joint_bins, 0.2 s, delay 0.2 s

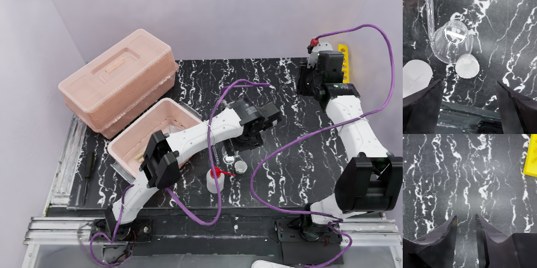R joints 0 86 74 -24 0 1, 429 -302 227, 81 1 -58, 0 -100 -1, 23. L joints -62 132 131 -83 -20 -81, 241 -91 127, 34 8 -94, 33 -94 4, 66. Camera -176 11 941, 50 3 -86, 1 -100 -3

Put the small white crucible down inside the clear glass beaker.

128 128 128 128 128 128 64 126 129 125 131 128 126 186
